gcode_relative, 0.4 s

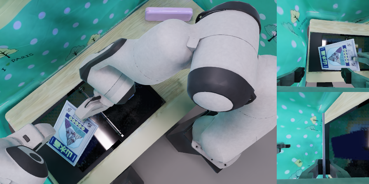R 349 121 139, -6 90 -44, 4 -44 -90, 3. L 344 293 252, 1 -9 -100, 7 -99 9, 75. Camera 146 31 1056, 16 -14 -98, -64 -77 0

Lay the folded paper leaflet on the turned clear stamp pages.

T1 G91 G1 X-0.2 Y1.5 Z-14.3 A0.0 B0.0 C0.0 S0.0
T2 G91 G1 X0.1 Y0.0 Z-0.3 A0.0 B0.0 C0.0 S76.3
